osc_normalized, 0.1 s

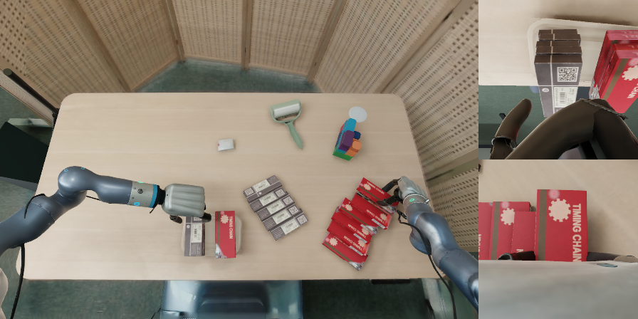R 423 -491 47, 8 56 -82, 76 -56 -31, 50, tips -19 93 120, -37 134 138, -41 83 88, -49 72 69, -62 80 53. L 324 111 150, -50 -2 -87, 4 -100 0, 55, tips 16 84 125, 32 130 140, 31 77 82, 45 70 68, 61 81 61. Camera 223 -27 897, 36 1 -93, 2 -100 0

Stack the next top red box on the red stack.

[0.000, 0.000, 0.000, 0.000, 0.000, 0.000, 0.46, 0.000, 0.000, 0.000, 0.000, 0.000, 0.000, 0.000, 0.000, 0.000, 0.000, 0.000, 0.000, 0.000, 0.000, 0.000, 0.000, 0.000, 0.000, 0.000, 0.000, 0.000, -0.25, 0.000, 0.000, 0.000, 0.000, 0.000, 0.000, 0.000, 0.000, 0.000, 0.000, 0.000, 0.000, 0.000, 0.000, 0.000]
